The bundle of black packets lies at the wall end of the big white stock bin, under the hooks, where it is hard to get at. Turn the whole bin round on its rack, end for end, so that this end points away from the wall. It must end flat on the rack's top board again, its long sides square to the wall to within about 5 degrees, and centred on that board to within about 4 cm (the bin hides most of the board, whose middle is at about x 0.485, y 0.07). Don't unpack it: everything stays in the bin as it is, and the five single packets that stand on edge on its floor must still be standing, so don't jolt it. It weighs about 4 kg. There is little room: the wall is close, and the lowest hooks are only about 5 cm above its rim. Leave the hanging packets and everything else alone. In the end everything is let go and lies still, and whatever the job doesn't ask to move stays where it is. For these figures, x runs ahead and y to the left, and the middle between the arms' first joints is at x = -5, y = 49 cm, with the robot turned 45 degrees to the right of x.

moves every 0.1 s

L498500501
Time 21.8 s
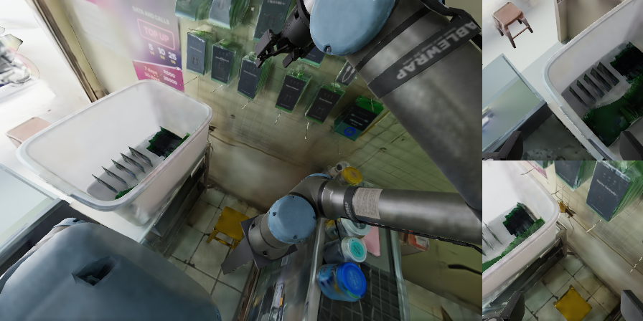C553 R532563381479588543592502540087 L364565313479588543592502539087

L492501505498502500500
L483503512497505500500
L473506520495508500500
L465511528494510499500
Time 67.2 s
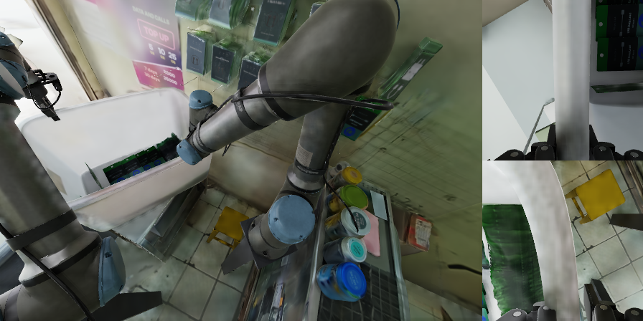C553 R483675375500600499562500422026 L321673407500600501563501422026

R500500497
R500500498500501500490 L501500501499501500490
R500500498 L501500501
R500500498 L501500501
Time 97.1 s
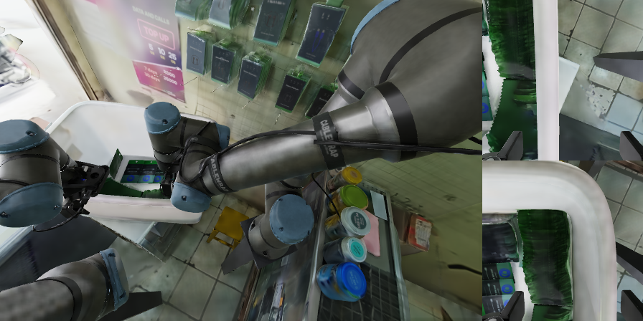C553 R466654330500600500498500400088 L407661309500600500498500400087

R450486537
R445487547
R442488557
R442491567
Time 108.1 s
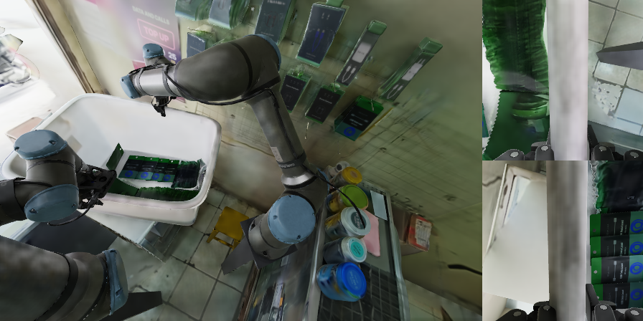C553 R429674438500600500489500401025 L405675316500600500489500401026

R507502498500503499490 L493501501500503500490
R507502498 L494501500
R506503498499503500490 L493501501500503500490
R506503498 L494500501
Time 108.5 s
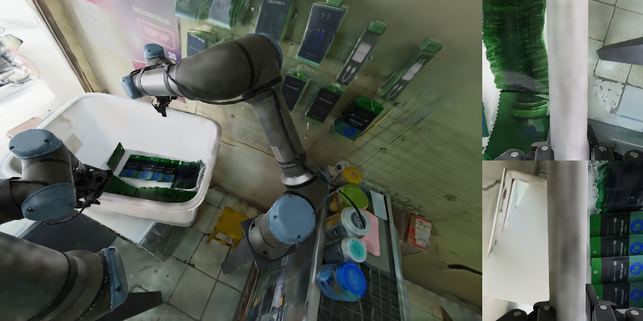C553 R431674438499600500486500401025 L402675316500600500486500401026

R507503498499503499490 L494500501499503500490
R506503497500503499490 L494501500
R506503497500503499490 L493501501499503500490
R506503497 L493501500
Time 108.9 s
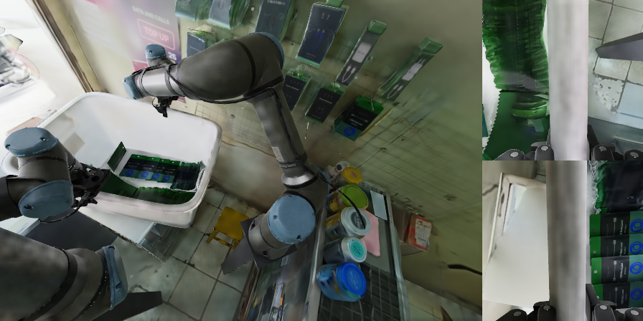C553 R432674438500600500483500402025 L400675317500600500483500401026

R505502498500502499490 L493500501500503500490
R506503497499503499490 L494501501
R507504498499503499490 L494501502500503500490
R507503497500502499490 L494501501
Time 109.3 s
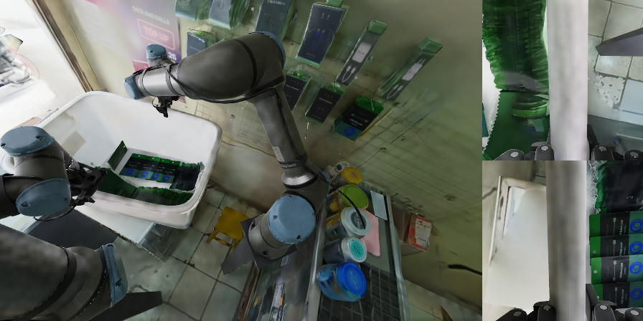C553 R433674437500600500480500402025 L398675317500600500480500402026

R507503497500502499490 L494500501500503500490
R506503497500503500490 L493500501500503500490
R506503498 L494501502500503500490
R506503498499502500490 L494501502
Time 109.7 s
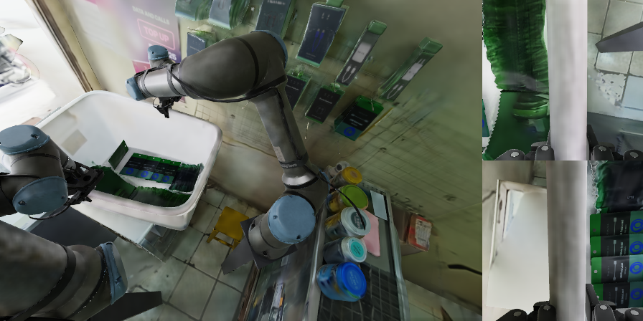C553 R435674437499600500477500403025 L395675318500600500477500403026

R505502498 L497501501499502500490
R505503497500502499490 L496500500
R505503497 L497501500
R505503498500502499490 L496501501500502500490
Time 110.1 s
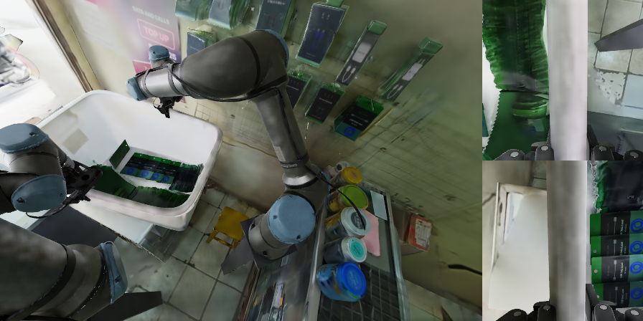C553 R436674437499600500475500403025 L394675319500600500476500403026

R503503498 L497501501
R504503498 L497500500
R504503498 L498500500
R504503498499501499490 L497500501
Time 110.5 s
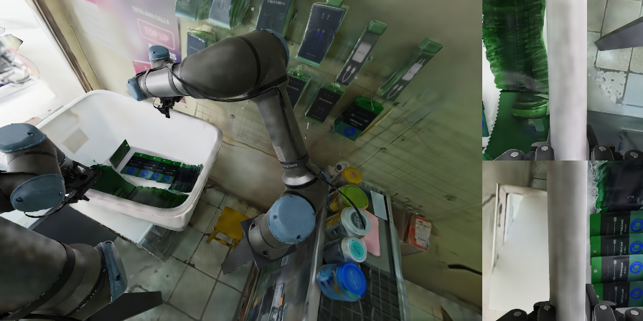C553 R436674436499600500474500403025 L393675319500600500474500403026

R505503498 L497500501500501500490
R505503498 L498501501
R503503498500501499490 L498501500
R504503498 L498501500500501500490
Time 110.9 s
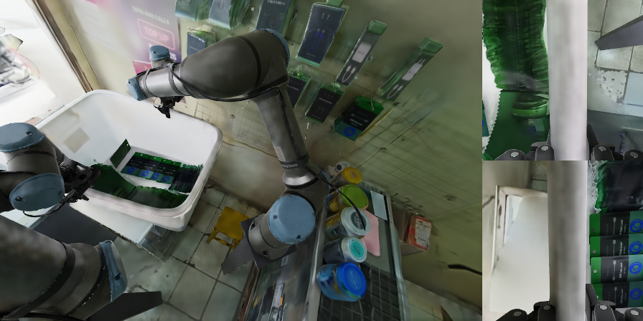C553 R436674436500600500473500404025 L392675319500600500474500404026

R504503498500502499490 L497500501
R504502498 L497500501499502500490
R503502498 L497500501
R503502498 L497501500
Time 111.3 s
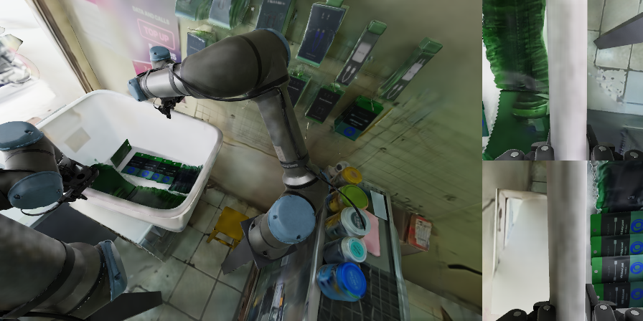C553 R437674436500600500472500404025 L391675320500600500472500404026

R503502498499501500490 L497501501
R503502498 L497500501500501500490
R502502498 L498500501
R501501499
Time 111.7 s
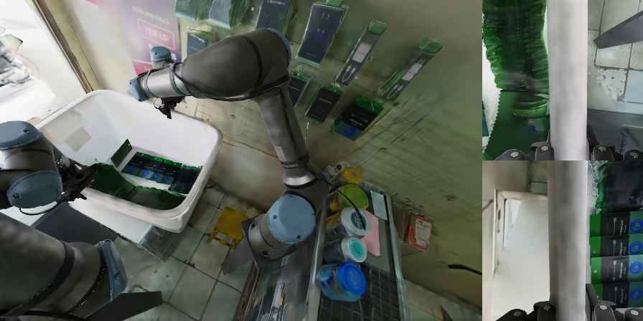C553 R438674436500600500471500404025 L391675320500600500471500404026

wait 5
R501501499 L499500500
R501501499500501500490 L498500501500501500490
R502500499 L496500501
R502499500501502500490 L495500502500502500490
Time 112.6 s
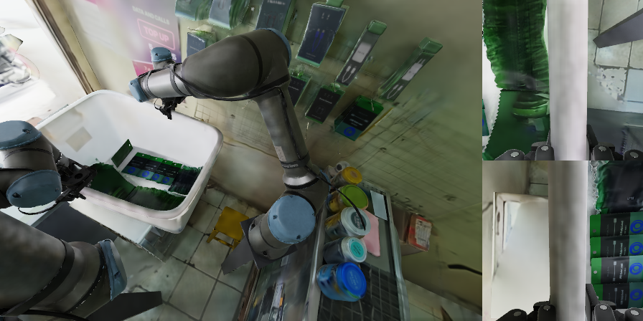C553 R439675435500600499470500405025 L390675320500600500470500405026

R502499499501502500490 L495500502500502500490
R503500499500503500490 L495500503500503500490
R502499499 L495500503
R503500499500502501490 L494500503500502500490
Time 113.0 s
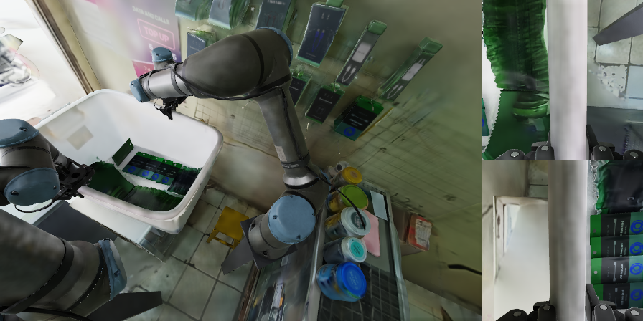C553 R440675435500600500467500405025 L388675321500600500467500406026

R503500498500502500490 L494500503500502500490
R503500498500503500490 L494500503500503500490
R503499499 L495500503
R503499499500503501490 L495500503500503500490
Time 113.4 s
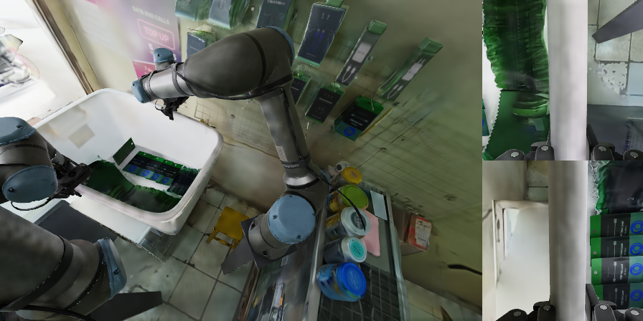C553 R441675434501600500465500406025 L386675322500600500464500407026

R503499499 L494500503
R503500498500503500490 L494500503500503500490
R502499499500502500490 L494500503
R503500499500503500490 L495500503500503500490
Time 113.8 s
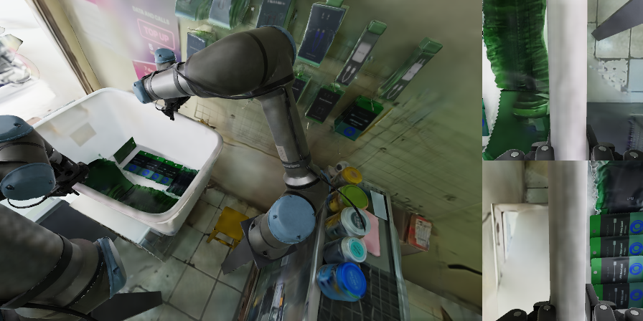C553 R442675434500600499462499408025 L383675324500600500461500408026

R503500498 L495500503
R503500498501503500490 L495500504500503500490
R503499499 L494500504
R503499499500503500490 L494500504500503500490
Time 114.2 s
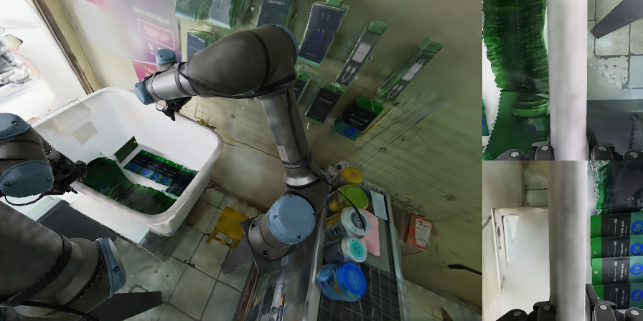C553 R444675433500600500459500409025 L381675325500600500459500409026

R502499498 L495500503
R503500498500503500490 L495500503500503500490
R503500498 L495500503
R503500498500503500490 L494500504500503500490
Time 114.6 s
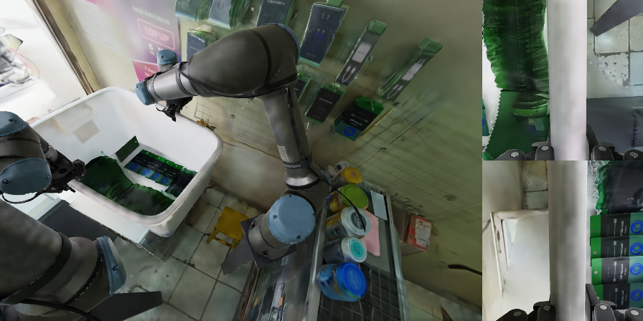C553 R445675433500600500456500410025 L379675326500600500456500410026

R503499499 L495500504
R503500498500503500490 L494500504500503500490
R503500498 L495500504
R503500498500503500490 L494500504500502500490
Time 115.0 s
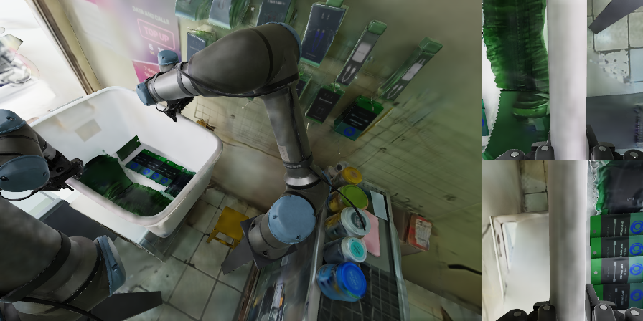C553 R446675432501600500453500412025 L377675328500600500453500412026

R503499499 L495500504500502500490
R503500498500503501490 L495500504500503500490
R503500498 L495500504
R502500498500503500490 L495500503500502500490
